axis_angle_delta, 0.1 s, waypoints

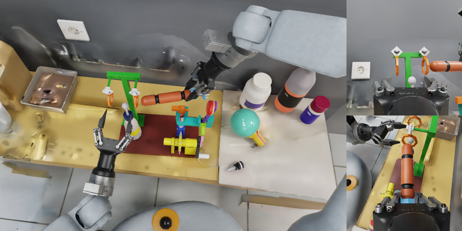R 510 -147 270, 3 49 -87, 100 -6 0, 32. L 508 74 239, 86 -40 30, -41 -91 -3, 77. Camera 84 -4 991, 45 -10 -89, -23 -97 0

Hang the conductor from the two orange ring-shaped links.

right position: 0.0 0.0 0.0; rotation: -0.95 0.02 0.33 0.3; gripper: 0.0
left position: 0.5 0.0 -0.2; rotation: -0.26 -0.82 0.51 3.0; gripper: 7.7
